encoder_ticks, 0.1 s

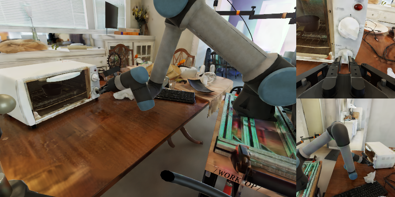R joints -187 -33 108 -228 -95 -3, 729 24 72, 87 -20 -46, -18 -98 8, 17. Camera 287 674 374, 23 -88 -41, -96 -28 4
-80,1671,3281,-543,966,2019,17

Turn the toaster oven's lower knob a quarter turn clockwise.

-80,1675,3270,-537,967,2019,17
